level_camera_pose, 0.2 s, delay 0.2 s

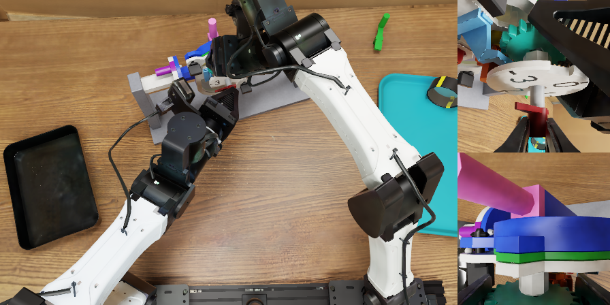R -27 641 408, -54 77 33, 84 47 28, 59. L -13 645 337, 41 27 87, 40 -91 10, 13. Camera 908, -2 94 33, 100 2 0
R493660352446577533584547528059 L497661334541527587540409510013

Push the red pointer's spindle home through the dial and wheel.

R493660352446577533584547528073 L495661337541526588539408509000
